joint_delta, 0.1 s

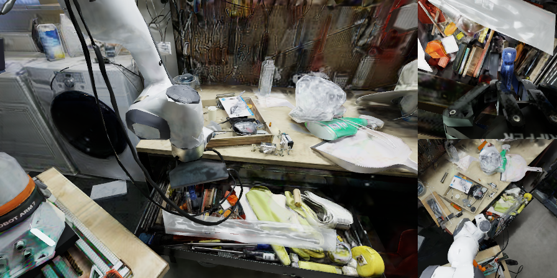R joints -30 17 3 -151 37 169 -114, 350 -207 -77, 7 8 -99, -76 66 0, 20. Camera 35 -515 438, 65 48 -60, 59 -81 -1

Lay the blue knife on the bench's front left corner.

R501499498501497498500480
